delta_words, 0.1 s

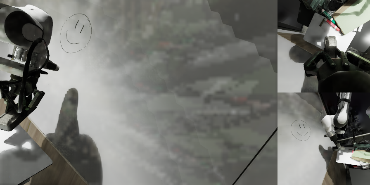R -306 340 471, 14 98 -11, -99 14 0, 49. Camera 509, 9 19 98, 90 -44 0

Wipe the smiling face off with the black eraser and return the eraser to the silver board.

R left 3 up 77 away 3 tipaway 13 cw 3 tipright 2 close 41
